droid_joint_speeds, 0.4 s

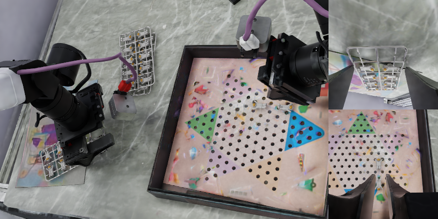R joints 23 103 59 -7 -50 -46, 329 -42 80, 7 86 -51, 100 -5 4, 19. L joints 0 93 49 -46 -3 60, 234 342 18, 0 4 -100, -87 -50 -2, 87. Camera 2 -200 718, 36 44 -82, 21 -90 -39

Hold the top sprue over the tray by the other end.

[0.00, 0.00, 0.00, 0.00, 0.00, 0.00, 0.79, 0.00, 0.01, 0.01, -0.02, 0.00, 0.00, 0.59]
